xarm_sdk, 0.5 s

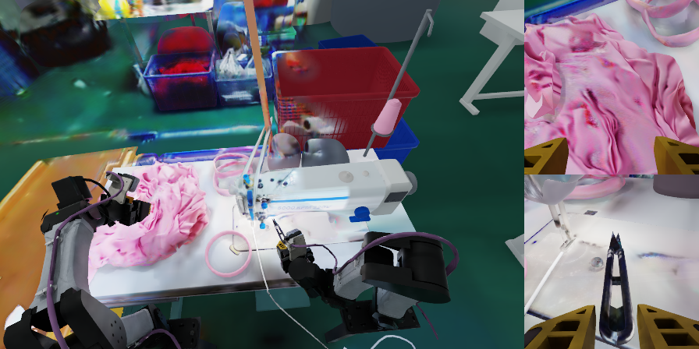R 223 -70 147, 89 31 -34, 33 -95 -1, 23. L 327 369 295, 67 -28 -69, -40 -91 -2, 51. Camera -91 11 907, 62 -3 -78, -8 -100 -3
right.set_servo_cartesian([222.9, -69.6, 146.7, -178.1, -70.2, 17.2])
right.set_gripper_position(207)
left.set_servo_cartesian([326.6, 368.6, 295.0, -178.6, -46.5, -24.9])
left.set_gripper_position(470)

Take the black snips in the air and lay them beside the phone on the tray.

right.set_servo_cartesian([174.4, -34.1, 167.7, -186.4, -64.9, 42.9])
right.set_gripper_position(0)
left.set_servo_cartesian([268.6, 284.4, 293.1, -181.4, -49.3, -48.7])
left.set_gripper_position(471)
